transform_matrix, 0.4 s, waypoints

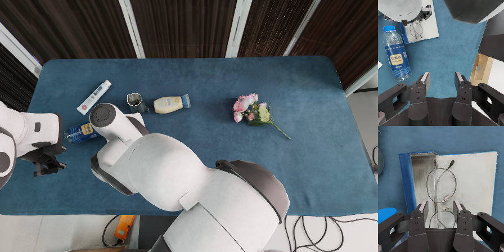R 507 227 35, 15 8 -99, -93 -33 -17, 40. L 368 337 274, 1 -1 -100, -98 -21 -1, 40. Camera 205 -24 867, 40 0 -92, 0 -100 0
right matrix: 0.339 -0.928 0.153 0.507 -0.940 -0.330 0.080 0.227 -0.024 -0.171 -0.985 0.035; gripper: 0.040
left matrix: 0.210 -0.978 0.009 0.368 -0.978 -0.210 -0.011 0.337 0.013 -0.007 -1.000 0.274; gripper: 0.040

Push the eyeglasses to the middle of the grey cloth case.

right matrix: 0.378 -0.926 0.018 0.472 -0.926 -0.377 0.022 0.211 -0.014 -0.025 -1.000 0.057
left matrix: 0.208 -0.978 0.010 0.367 -0.978 -0.208 -0.010 0.337 0.012 -0.008 -1.000 0.275
